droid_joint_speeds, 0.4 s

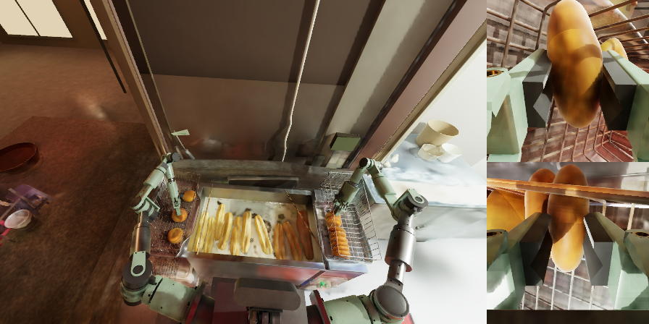R joints -7 45 9 -35 112 114 -85, 497 -473 311, -46 25 -85, 88 8 -46, 21. L joints 19 57 -37 -37 -100 125 45, 438 470 262, -65 -28 -71, -65 -28 70, 26. Camera -71 62 1357, 66 3 -75, 8 -100 2

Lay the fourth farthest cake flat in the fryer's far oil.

[0.04, -0.13, 0.01, -0.15, 0.01, -0.07, 0.02, 0.79, 0.00, 0.00, 0.00, 0.01, 0.00, -0.01, 0.01, 0.50]
